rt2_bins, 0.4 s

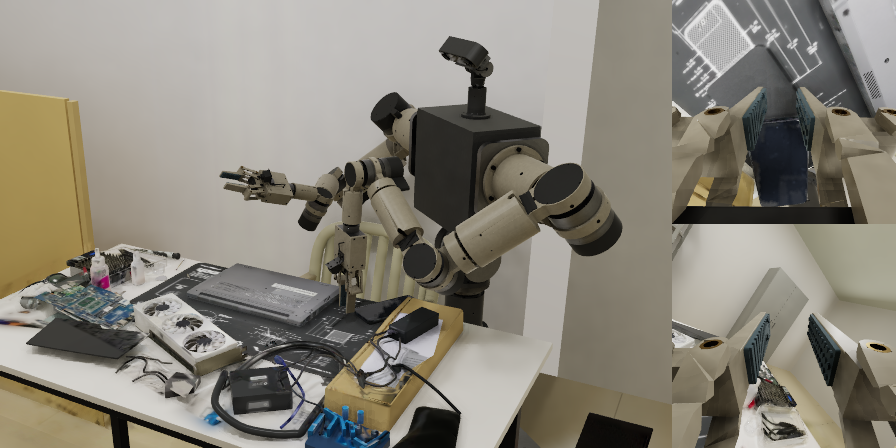R 549 -279 251, 92 25 31, 5 -84 54, 31. L 369 108 49, 3 -5 -100, 9 -99 5, 25. Camera 948 1613 831, -32 -88 -34, -94 34 0

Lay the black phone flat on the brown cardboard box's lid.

0 128 128 128 128 128 128 147 159 127 163 110 99 87 174
